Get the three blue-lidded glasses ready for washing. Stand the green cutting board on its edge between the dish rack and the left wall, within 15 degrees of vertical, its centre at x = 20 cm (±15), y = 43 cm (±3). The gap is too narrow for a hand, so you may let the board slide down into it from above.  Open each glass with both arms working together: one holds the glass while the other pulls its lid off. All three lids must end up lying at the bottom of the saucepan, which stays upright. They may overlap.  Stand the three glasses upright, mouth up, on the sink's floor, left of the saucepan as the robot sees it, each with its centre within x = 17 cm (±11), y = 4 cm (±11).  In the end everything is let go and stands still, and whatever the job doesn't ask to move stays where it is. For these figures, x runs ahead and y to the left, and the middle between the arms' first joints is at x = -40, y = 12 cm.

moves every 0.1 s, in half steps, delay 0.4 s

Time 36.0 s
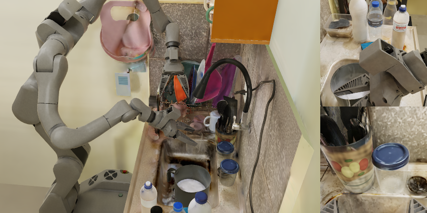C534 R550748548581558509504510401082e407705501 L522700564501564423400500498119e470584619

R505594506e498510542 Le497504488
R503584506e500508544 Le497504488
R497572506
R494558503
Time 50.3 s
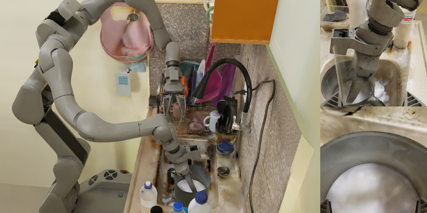C534 R545779508539592506514501401098e436688490 L523719550501564423400500498071e475599611

R441402518520504482500
R436422522521502486505
R436436524519502488505
R433444531519502490500e406502503
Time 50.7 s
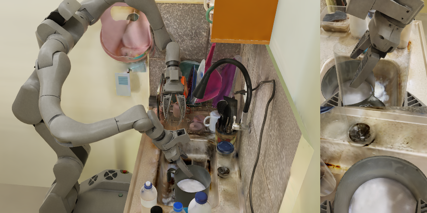C534 R538754510554583514513508401098e418684477 L523719550501564423400500498071e475599611

R429448535521500492500e410532525
R427436537525500490500
R431418535527502485500
R434416541527502483507
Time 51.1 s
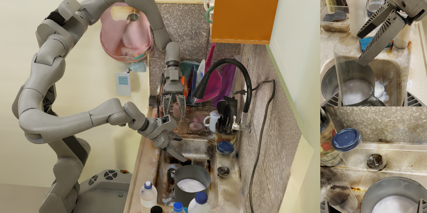C534 R531731512566571523513519403102e398675468 L523719550501564423400500498071e475599611

R438412546527502483507
R459432570523494486511
R479454592517488486508
R509478590507488489509
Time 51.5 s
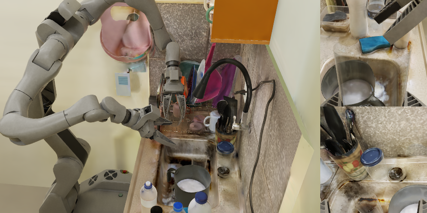C534 R519713518574559532515532407103e381681475 L523719550501564423400500498071e475599611

R528496584503488492506
R546506558499492494500
R556510535
R554510519
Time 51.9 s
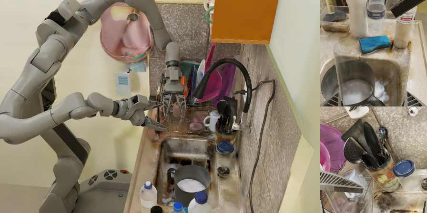C534 R512702533577547543523543413115e372686482 L523719550501564423400500498071e475599611

R546506514
R529498505500502496460
R514492497500502496460
R506494497500500498460
